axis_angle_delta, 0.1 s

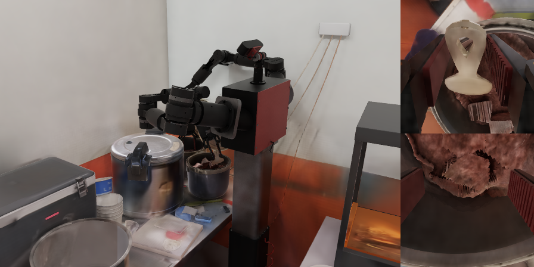R 520 -276 172, -14 3 -99, -55 -83 5, 70. L 208 -112 274, -29 -20 -94, 63 69 -34, 33. Camera -763 1386 1045, 55 -76 -34, -81 -59 0

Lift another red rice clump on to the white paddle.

right position: -0.1 -0.1 -0.2; rotation: -0.01 0.05 -1.00 1.5; gripper: 7.1
left position: 0.0 0.1 0.1; rotation: 0.38 -0.24 0.89 0.5; gripper: 0.0
